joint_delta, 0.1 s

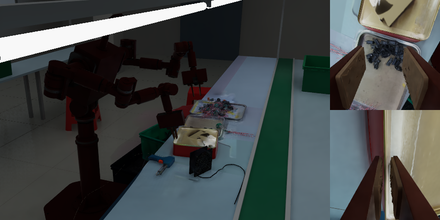R joints 4 99 15 -54 55 82 -38, 490 -37 76, 23 7 -97, 96 13 24, 6. L joints -20 84 -28 -71 -72 96 9, 550 176 265, 23 -23 -94, -91 -38 -14, 33. Camera 1024 -1678 861, -32 88 -34, 94 34 0

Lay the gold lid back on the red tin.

R500500500500500500500494 L500500500500500500500501
